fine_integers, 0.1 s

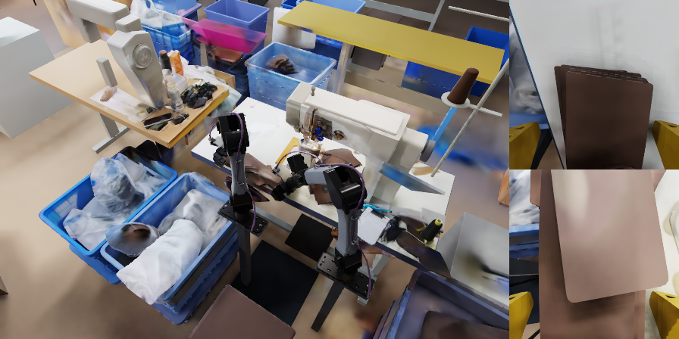R 211 163 18, 8 55 -83, 99 -14 0, 93. L 224 472 14, 0 9 -100, 100 -10 -1, 93. Camera -572 -204 1144, 54 36 -76, 55 -84 0
21125,16292,1781,-20361,-17573,-6100,9300,22394,47207,1375,-22735,-20619,-954,9300

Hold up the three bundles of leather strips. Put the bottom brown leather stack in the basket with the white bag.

21125,16292,1781,-20361,-17573,-6100,5348,22394,47207,1375,-22735,-20619,-954,5316
